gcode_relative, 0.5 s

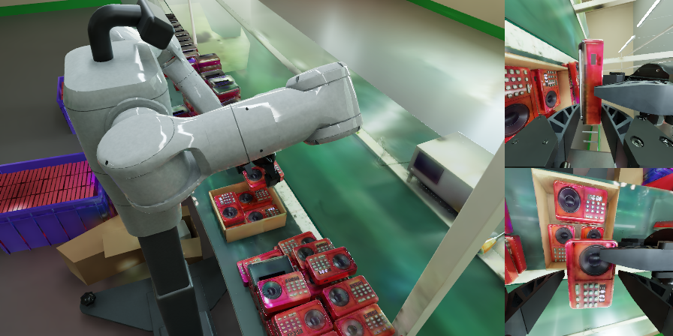R 322 78 165, 10 21 -97, -5 98 21, 89. L 282 102 151, 5 -99 -15, -10 -16 98, 33. Camera -1 -632 878, 28 69 -67, 93 -37 0

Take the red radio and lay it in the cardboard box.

T1 G91 G1 X0.0 Y-0.4 Z-0.3 A0.2 B-0.2 C0.4 S31.2
T2 G91 G1 X0.1 Y0.4 Z0.0 A0.0 B0.0 C0.0 S0.0
